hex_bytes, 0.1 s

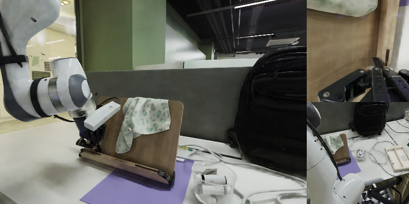R -210 257 584, 15 93 33, -43 36 -83, 0. Camera 316, 0 12 99, 100 -1 0

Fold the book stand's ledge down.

7FD829805800800800FEF
